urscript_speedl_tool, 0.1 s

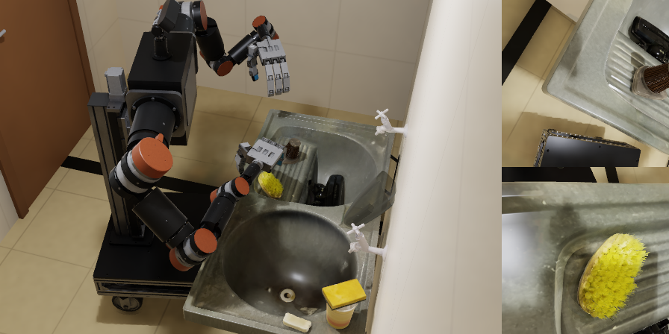R 5 1626 1722, -24 97 5, -83 -18 -52, 104, tips -100 -44 147, -141 -171 142, -111 -185 140, -83 -202 138. L 55 1557 2178, 1 100 -1, 68 -1 -73, 99, tips -103 48 144, -132 166 143, -102 181 142, -71 192 139. Base. Head 0 43. Camera 1720, 0 69 73, 100 0 0

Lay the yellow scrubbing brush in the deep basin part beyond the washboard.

speedl(in_tool([0.000, 0.000, 0.000, 0.00, 0.00, 0.00]), a=5) # right
rq_move(68) # right
set_thumb([0.000, 0.000, 0.000]) # right
set_index([0.000, 0.000, 0.000]) # right
set_middle([0.000, 0.000, 0.000]) # right
set_ring([0.000, 0.000, 0.000]) # right
speedl(in_tool([0.000, 0.000, 0.000, 0.00, 0.00, 0.00]), a=5) # left
rq_move(81) # left
set_thumb([0.000, 0.000, 0.000]) # left
set_index([0.000, 0.000, 0.000]) # left
set_middle([0.000, 0.000, 0.000]) # left
set_ring([0.000, 0.000, 0.000]) # left
set_base([0.050, 0.014, 0.03])
set_head([0.00, 0.00])
